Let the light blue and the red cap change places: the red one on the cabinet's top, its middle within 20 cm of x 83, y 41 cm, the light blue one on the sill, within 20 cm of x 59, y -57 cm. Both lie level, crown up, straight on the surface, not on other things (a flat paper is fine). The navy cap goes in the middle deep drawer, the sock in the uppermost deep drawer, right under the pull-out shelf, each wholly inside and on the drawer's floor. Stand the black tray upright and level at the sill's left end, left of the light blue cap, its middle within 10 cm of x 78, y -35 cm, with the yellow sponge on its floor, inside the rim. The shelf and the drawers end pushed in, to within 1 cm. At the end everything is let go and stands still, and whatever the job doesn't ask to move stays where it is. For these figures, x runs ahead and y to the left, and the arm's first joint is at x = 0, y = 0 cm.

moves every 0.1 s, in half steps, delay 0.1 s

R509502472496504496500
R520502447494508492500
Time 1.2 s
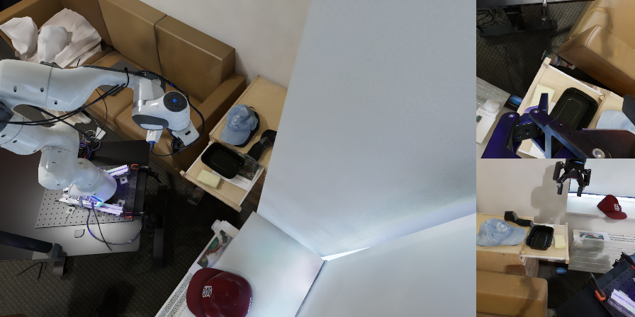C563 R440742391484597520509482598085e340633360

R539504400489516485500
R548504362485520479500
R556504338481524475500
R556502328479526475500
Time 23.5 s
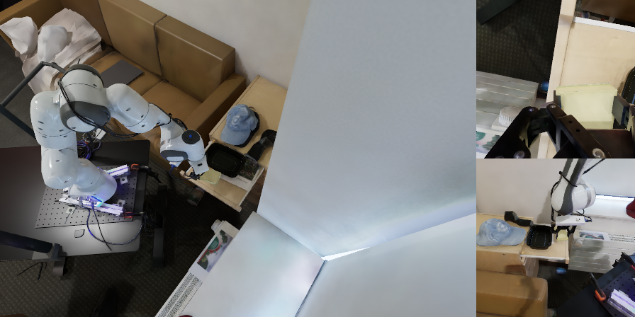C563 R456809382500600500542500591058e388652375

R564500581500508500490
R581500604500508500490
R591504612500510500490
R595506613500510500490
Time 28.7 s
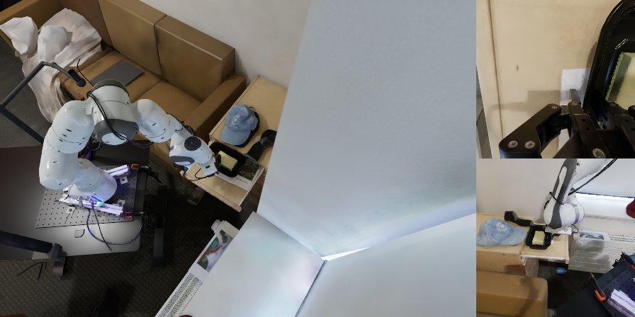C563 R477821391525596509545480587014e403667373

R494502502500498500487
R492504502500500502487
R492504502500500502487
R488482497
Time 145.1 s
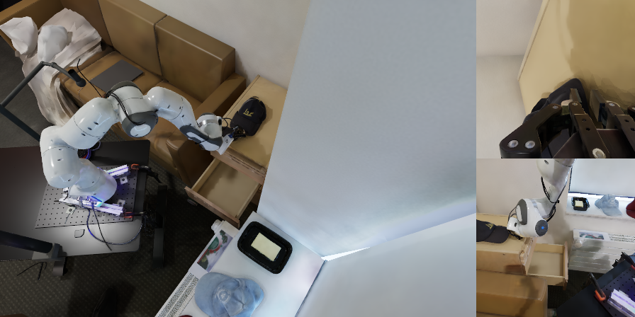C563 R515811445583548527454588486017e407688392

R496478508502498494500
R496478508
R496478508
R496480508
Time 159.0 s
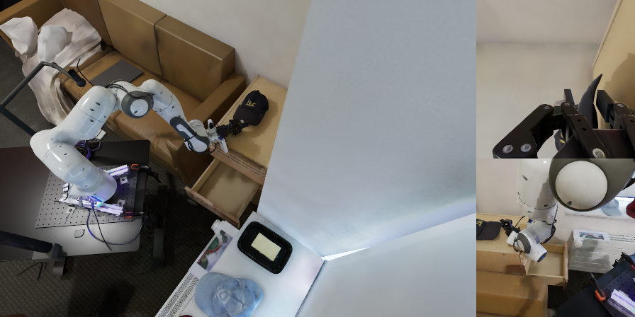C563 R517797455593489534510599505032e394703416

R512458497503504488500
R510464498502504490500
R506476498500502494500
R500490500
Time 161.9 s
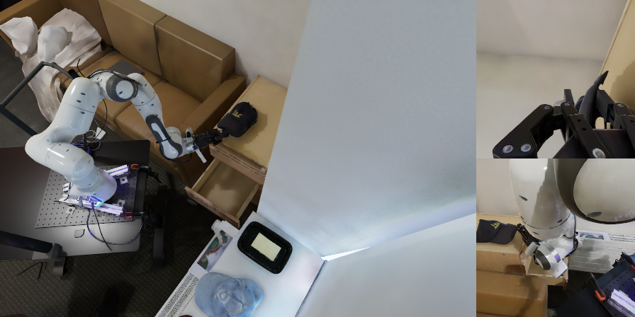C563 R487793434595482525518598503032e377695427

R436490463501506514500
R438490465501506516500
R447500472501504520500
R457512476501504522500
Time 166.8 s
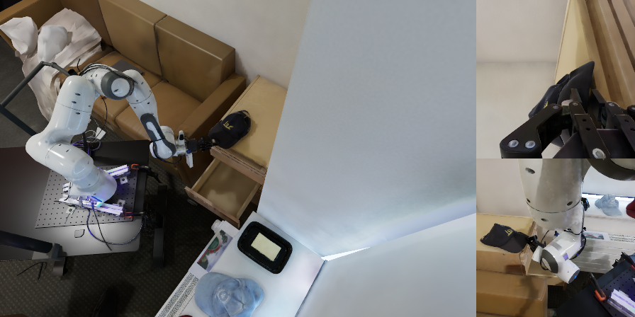C563 R477809430597512523488599498016e378687424

R508472510505498482494
R506462508505498482500
R506448508505500480493
R504436506503500482495
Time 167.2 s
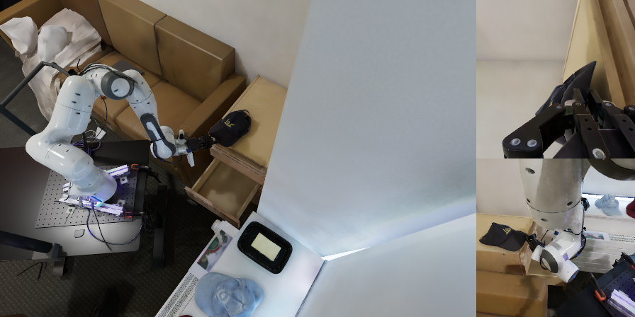C563 R478804431597505524495600499010e378686423

R504422506503502484491
R504410506503504486493
R504398502500506496494
R502390500498508504495
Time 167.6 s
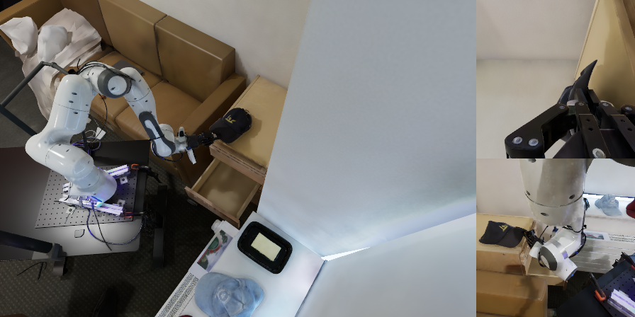C563 R480796433597500524500600501005e376682422

R503384488495516518500
R503378480495520528500
R510374464497522532500
R516372453499522532500
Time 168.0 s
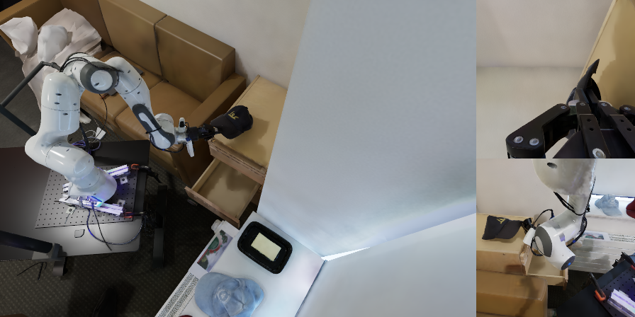C563 R483780432598511515489599498003e371665412

R521388443501520526498
R523408441501518522498
R514442457501512514498
R505470474502508508498
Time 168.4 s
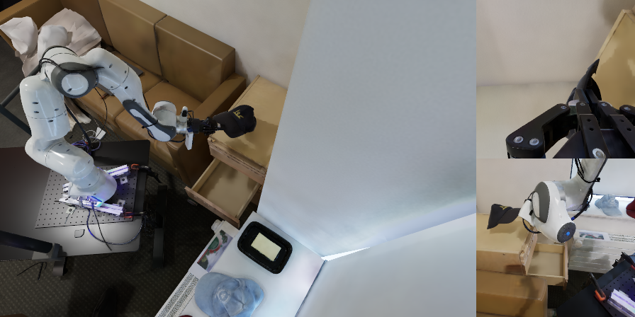C563 R487766425597523507477597498003e368651399

R498490490
R496500500
hold
hold
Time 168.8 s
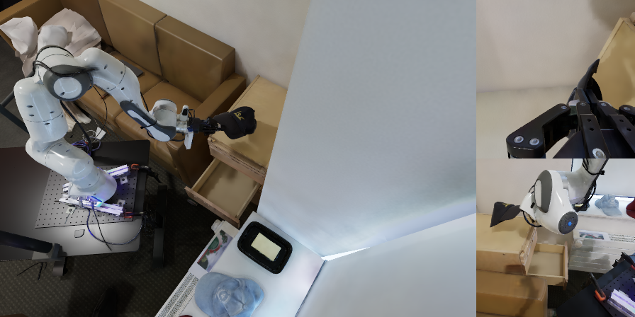C563 R487764423596526506474597499002e367648395

hold
hold
hold
R504498498
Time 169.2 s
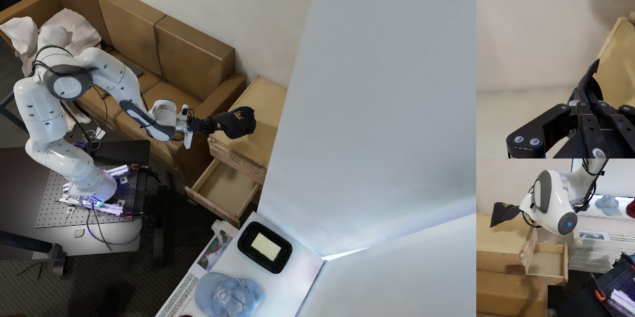C563 R486764423596526505474597500002e367648395

R504498498
R504500498
hold
hold
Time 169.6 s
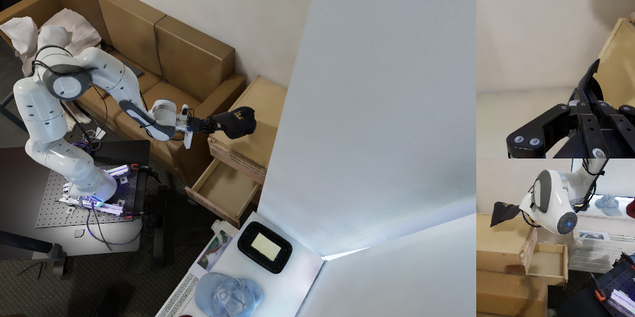C563 R487763423597525505475597500002e367648395

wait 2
R497490474498508502499
R492478448498516506499
R478464403495530514499
R460454370497540520499
R437456345501544526499
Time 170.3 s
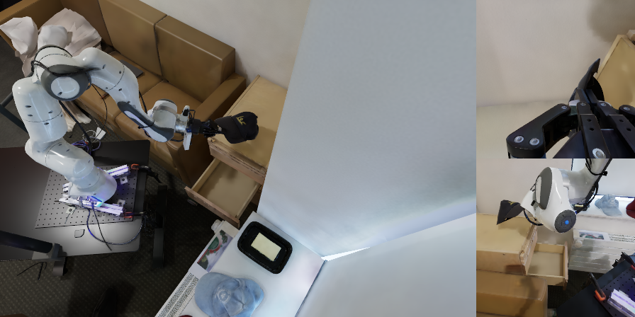C563 R487762414596526493473596500002e366646393

R420464336505542526499
R406488335509538526499
R395508337511536527499
R401540357511536525499
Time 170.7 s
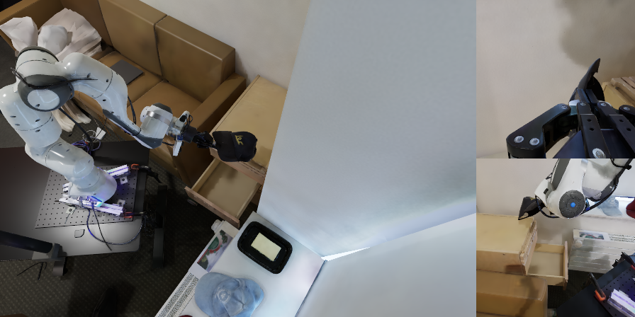C563 R478759386587537469464593509002e362639379

R408562376511536525499
R426594412507524516499
R445620441506512510499
R463646468504504506499
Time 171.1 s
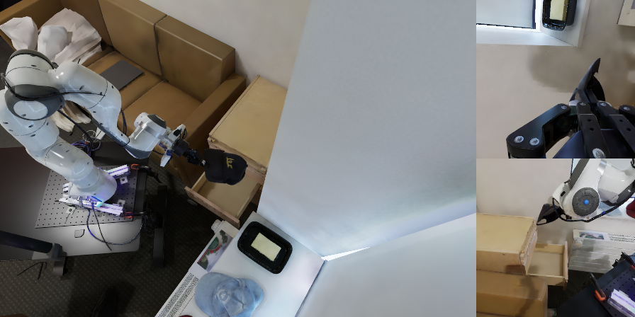C563 R467769369578546457458589518002e363640377

R480668489
R494682506
R505690516
R511696519504494502499
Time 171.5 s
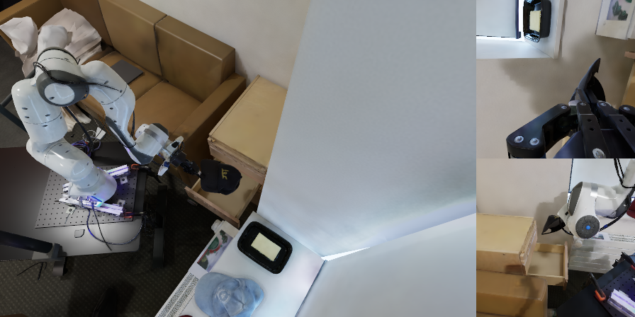C563 R462789367577545455458589518002e372651394

R511698517504496502499
R511692515504496502499
R511684515e585660560
R511670521e574648541
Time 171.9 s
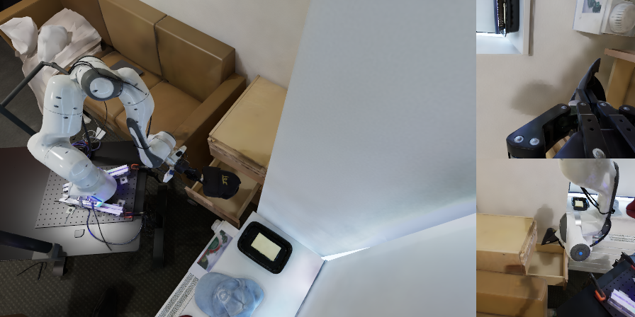C563 R462814369578546457457589517002e383672410

R511660527
R513644527506502502499
R511632527506502500499
R511622523506504500499
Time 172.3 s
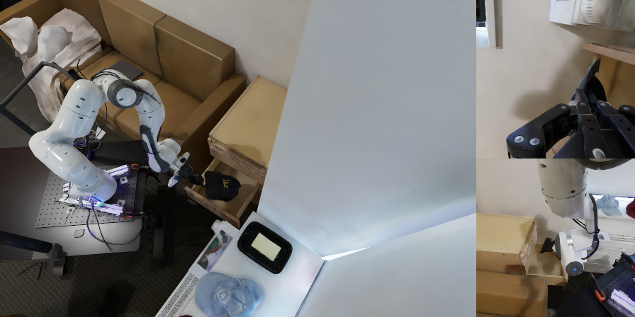C563 R463834373578546458456588516002e390690416

R509618520506504500499
R507608516506504500499
R507598512
R506590508504504500514
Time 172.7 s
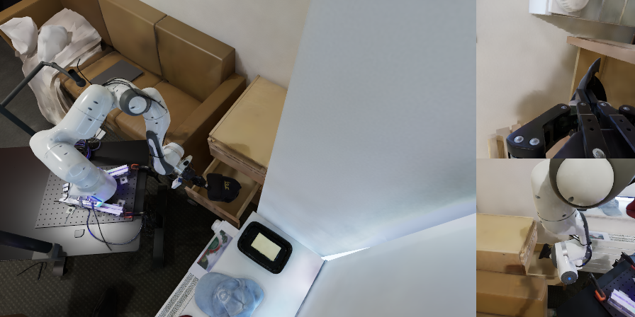C563 R464847375578546458456588517002e393702417

R506584506506504502500
R504584508506504504500
R504584508508502508494
R502586508509502514492
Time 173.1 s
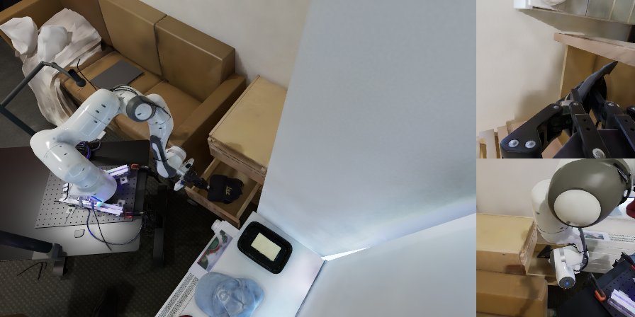C563 R465858376578547458456588517014e395712417

R500590506511502521494
R498590508513502527500
R497590512515500531500
R497588518514498535504
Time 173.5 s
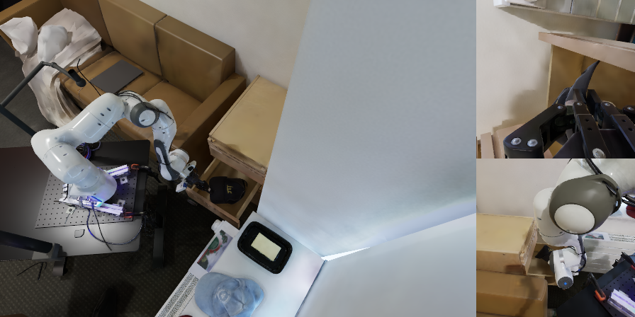C563 R466865376575551459453586521009e397717414

R497588522516496539500
R497590526516494543507e553526428
R499586528518492541500e554530424
R501578528518492539505
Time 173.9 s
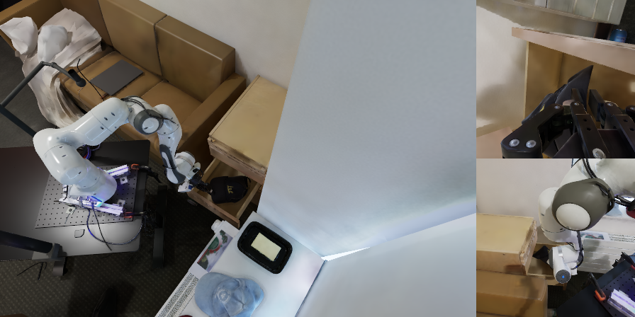C563 R466875377567564462440576525015e402720409

R503568524516494535500
R501560524515494531500
R501552526515494529500
R499540524511494521517
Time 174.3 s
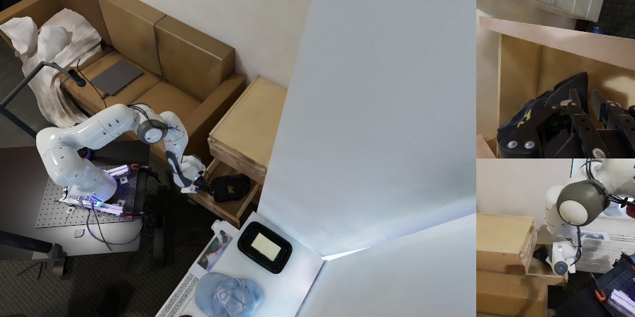C563 R467882379557575467430565528019e407723401

R497530520509494514517
R495522518508496510516e518508467
R493518516508496508506e515504471
R495514514506498508500
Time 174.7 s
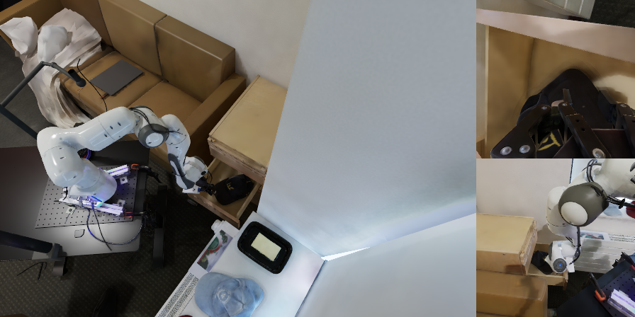C563 R467885381553579469426561528036e408725398

R498512510506498506500
R498510506506498504500
R498508504
R498504502
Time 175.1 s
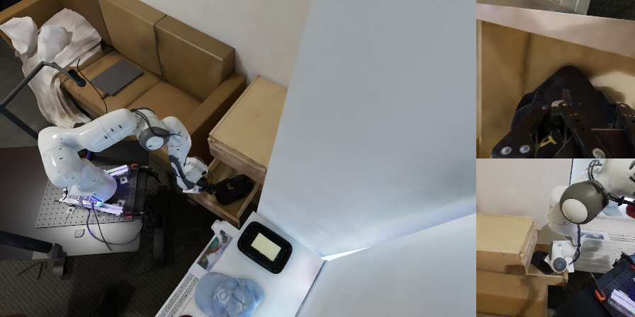C563 R467886381552581472424559528036e409725396

R498502502
R498500504
R498500504
hold
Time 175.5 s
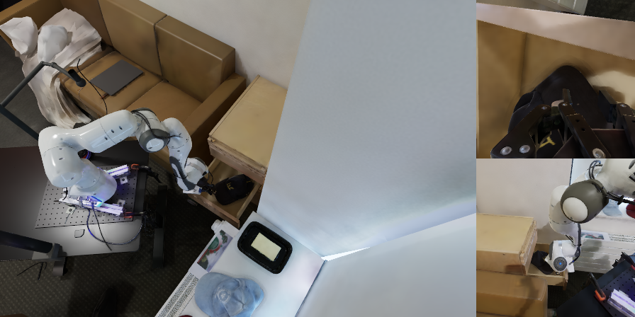C563 R467887382551581472424558529036e410725395

hold
hold
hold
R500470500504502500500
R500442500510504502500
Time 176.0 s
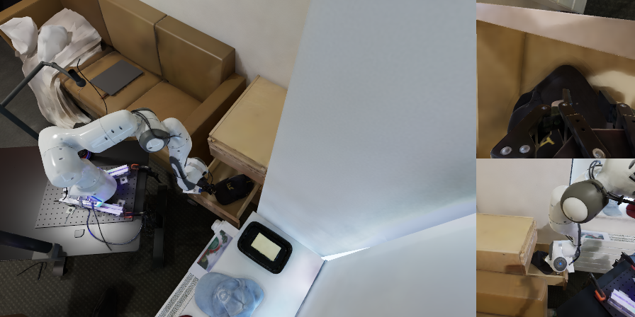C563 R466887382551581473424558529036e410725395

R496406494516506505494
R493374484520510507494
R476362453512520509495
R459360426504528510500
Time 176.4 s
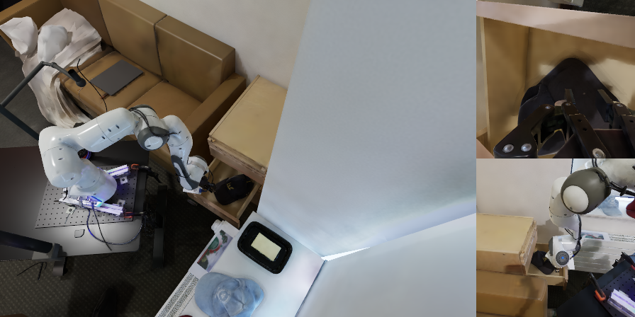C563 R468877382550584479424554536030e411716393

R438372403495534512500
R425384392491538512500
R421412396492530508500
R420436402494518506500
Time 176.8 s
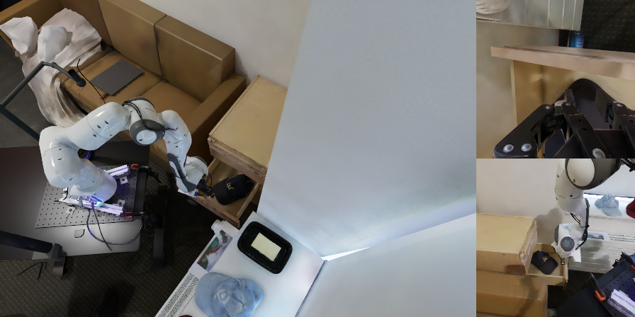C563 R463864369542586472427551546030e412703390

R431456425496512502500e502438460
R443478433498508500500
R453496442
R468526462
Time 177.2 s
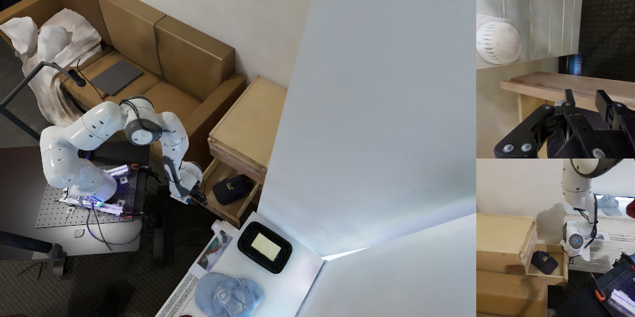C563 R454861356538586467429550549030e413698386

R479552481
R488552495
R498570506
R506582510
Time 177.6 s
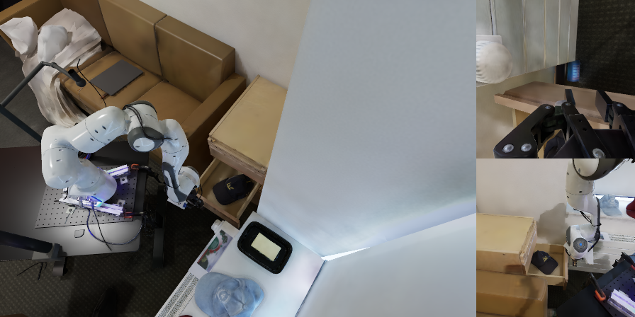C563 R451866354538586467429550550030e415702383

R508566508
R512558511
R515548513
R523532521
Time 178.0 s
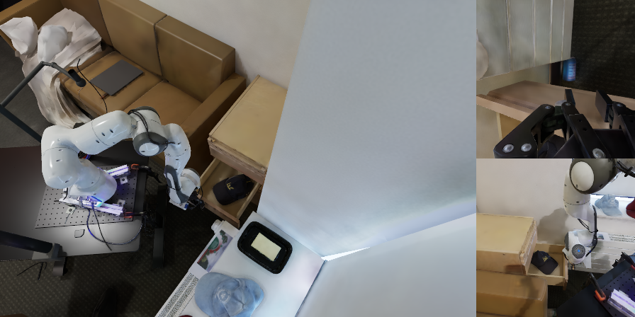C563 R451876356539586468429550549030e415710383

R527522529
R528512535
R526506539
R534504554502496496500
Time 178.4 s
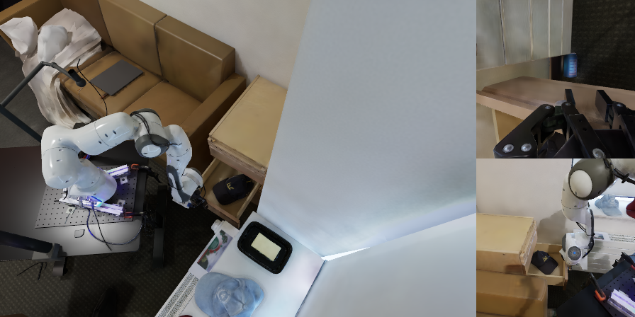C563 R455879359539586468430551550030e415714384

R545502572507492488500
R556504587511488480500
R561504599515486475500
R558504593515488475500
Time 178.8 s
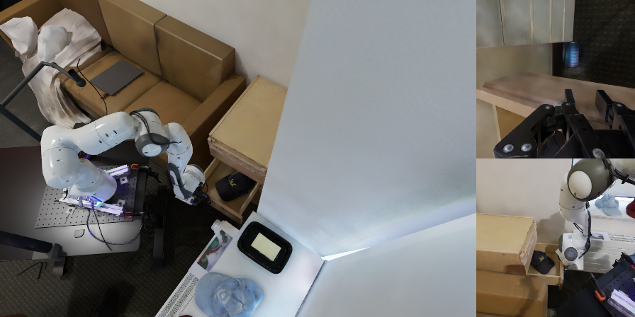C563 R461879368546584473431554549030e415715385

R558504593515488475500
R560504593515488475500
R556502585515488477500
R560502591515488475500
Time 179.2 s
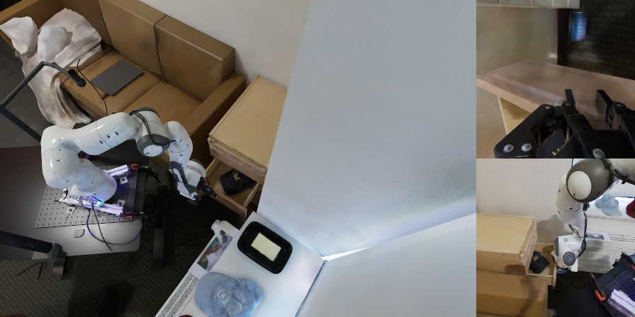C563 R468879380557580482434558548030e414717387

R562500593515486475500
R558500589515488475500
R560500591515488475500
R562500595515488473500
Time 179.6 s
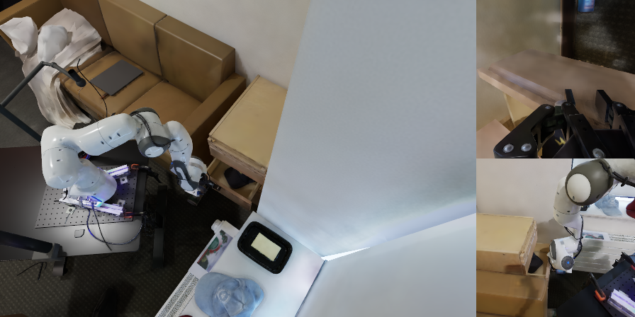C563 R475879391566575491438561549030e414720388

R558500587513488477500
R552500579511490480500
R545500568507494486500
R539498562504496492500e485526525
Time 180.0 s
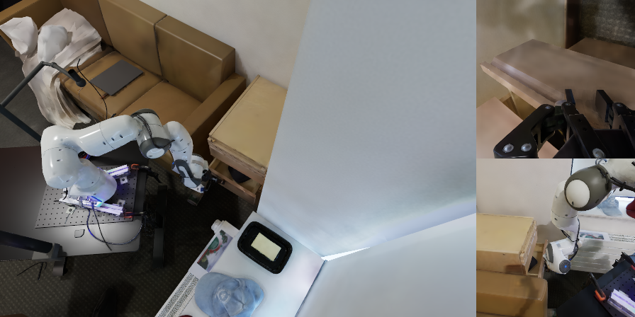C563 R481880400572569498441563550030e413723389

R537498558502498494500e485524527
R537498556
R536498554
R536498554
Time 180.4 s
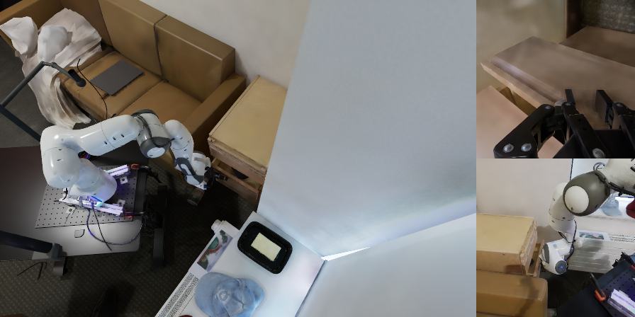C563 R485880406574568500441564550030e412726391

R536498552
R536498552
R528498541
R526498537
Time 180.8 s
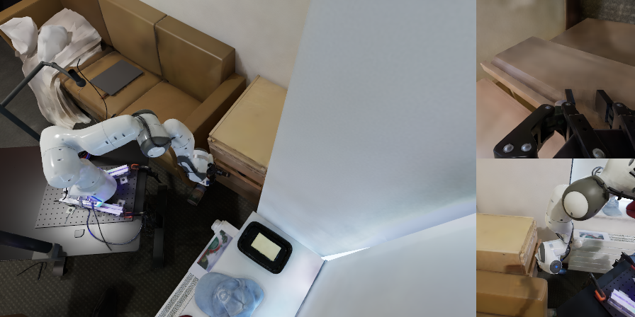C563 R488880412574568500442563551030e411728392

R524498535
R522500533
R521500529
R521500529
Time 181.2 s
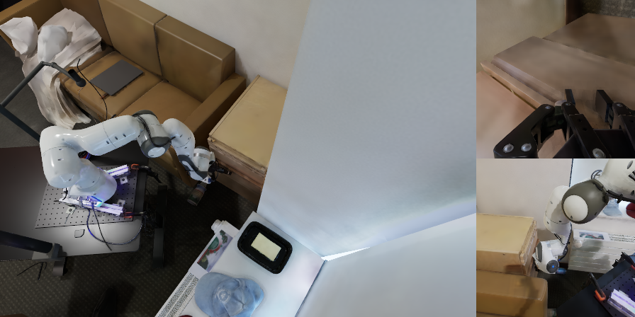C563 R490880415574568500442563551030e410730393

R519500529
R521498529
R521498529
R517498525
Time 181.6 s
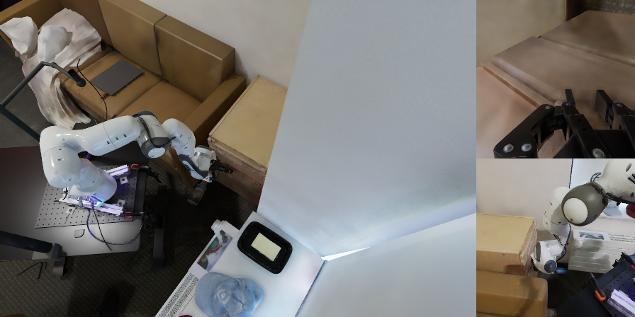C563 R492880417574567500442564551030e410731393

R513498521
R511498517
R509498514
R509498514
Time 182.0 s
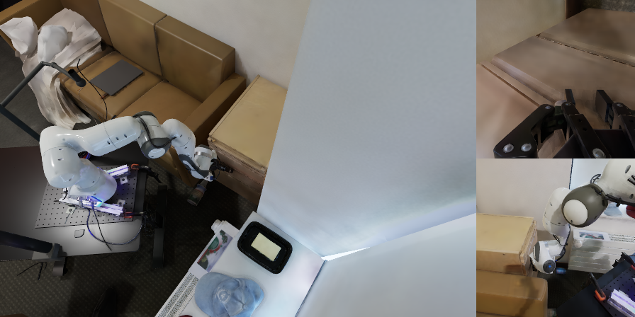C563 R493880418574567500442564551030e410732393

R509496514
R509496514
R509496514
R509496514
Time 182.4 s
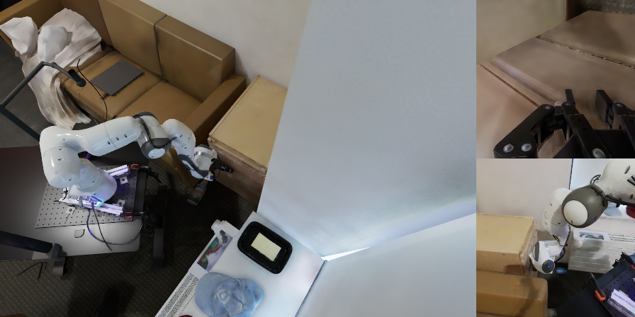C563 R493880418573568499442564550030e409733393

R507494514
R507494514
R507494514
R507494514
R492494490
R476494465
R461478434502504496500
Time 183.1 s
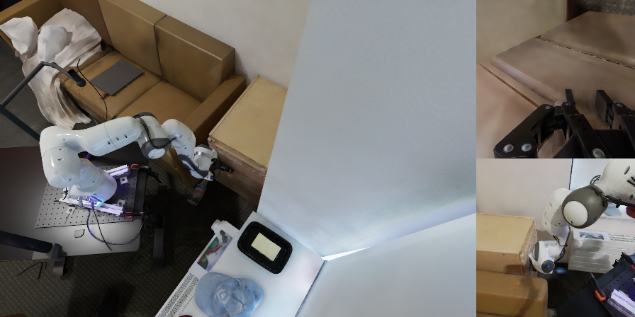C563 R493880418574568499441564549030e410732393

R445464401502510496500
R438426371500522498500
R437390355500532498500
R437356345500540498500
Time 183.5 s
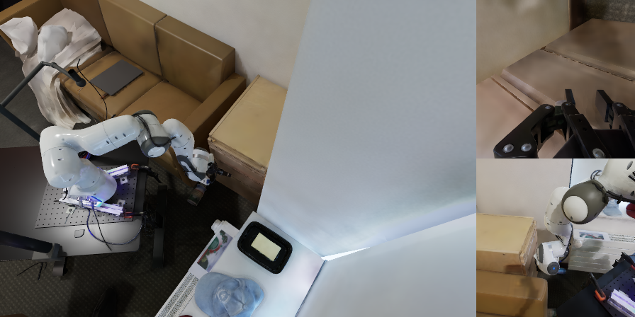C563 R489878407575566495447565554030e411725393

R431338337500546498500
R428328332500550500500
R424326328500550500500
R424326328502552502500
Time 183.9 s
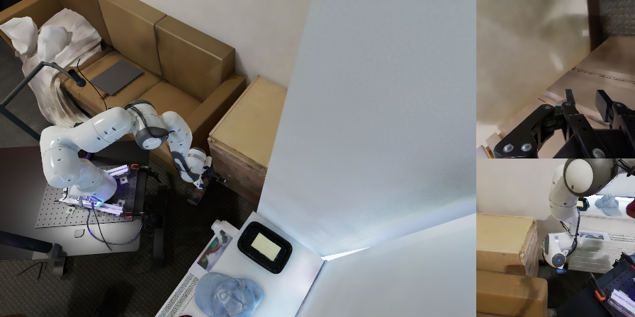C563 R487862392574565482458565563030e412709391

R424328328502554504500
R424330330504554506500
R424334334506552510500
R423336336503550512500
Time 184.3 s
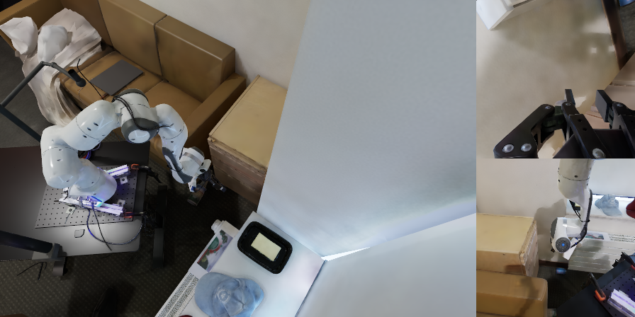C563 R484838369566566463477564573030e409686384

R423338338503550512500
R421342342503550512500
R417346346505550512500
R415352348505550512500
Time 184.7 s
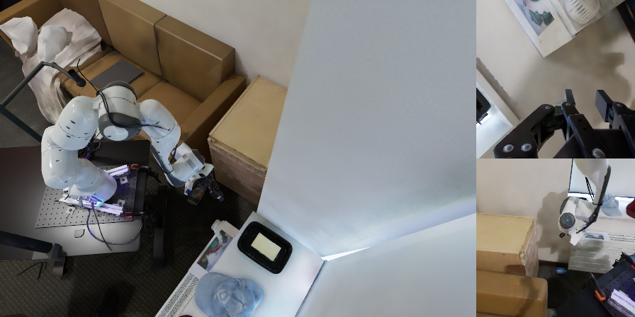C563 R483816348553568450493562578030e402668375

R413356348507550512500
R411364348507550514500
R409370348507550514500
R407380348511548513500
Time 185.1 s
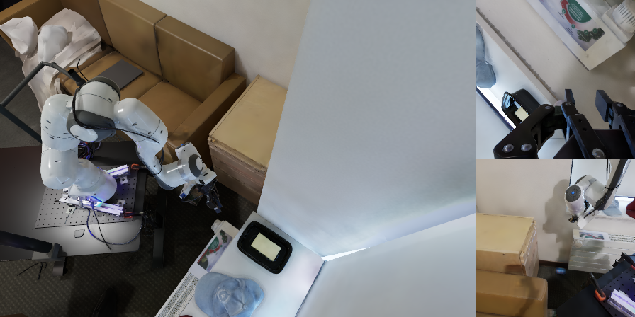C563 R481795326538571441511560579030e393655366

R407388350518546511500
R407398348524544509500
R407406348528544507500
R409414348530542505500
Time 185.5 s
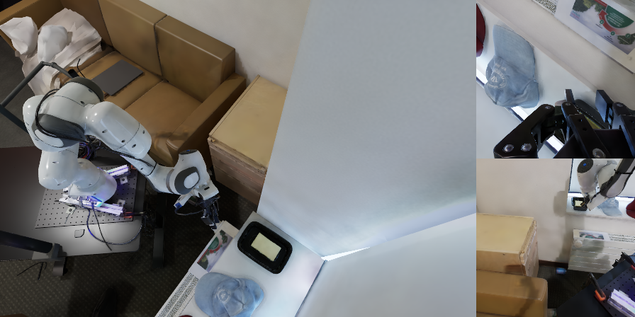C563 R478777303523577441528553580030e383647356

R413422350532542503500
R421430350532542503500
R427436350532542503500
R433446349530542505500
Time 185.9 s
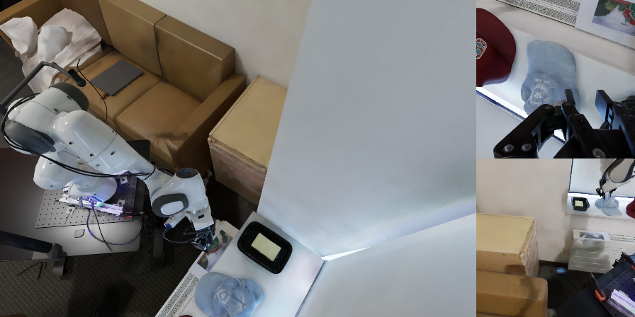C563 R474764281515584448543541580030e376643349

R433454351532544507500
R437466349532542507500
R445478345532542505500
R451496340526532499505
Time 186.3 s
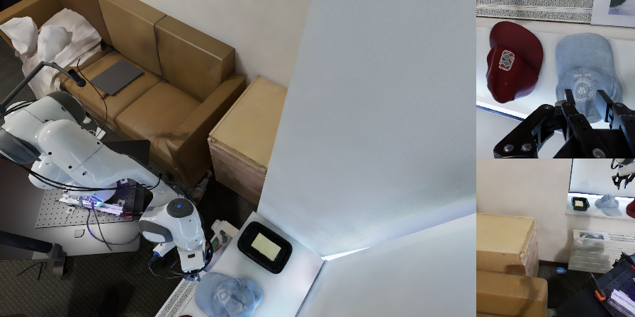C563 R469750253508591460562527574030e375644340

R456510334520526495505
R456524332516520493509
R456534332516518491505
R462540330517516487509
